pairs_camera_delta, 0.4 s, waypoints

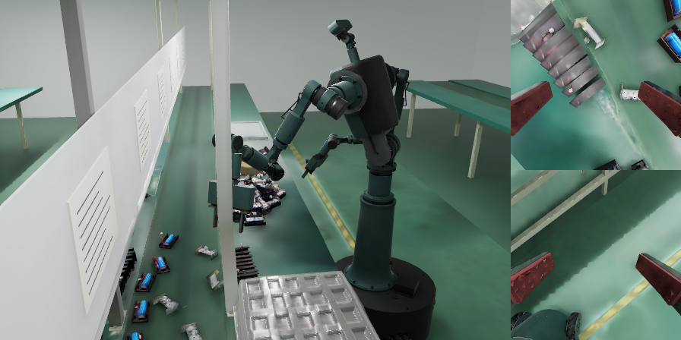R 304 24 2623, -45 72 53, 55 -24 80, 86. L -91 186 1490, -10 99 11, -91 -14 38, 86. Base. Camera 822, 0 -94 -34

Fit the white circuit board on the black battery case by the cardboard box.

R: position x=+0 y=+0 z=+0 | L: position x=+0 y=+0 z=+0 rotation rx=+0.0 ry=+0.1 rz=+0.0 | base forward=+18 left=+9 turn_left=-2.1
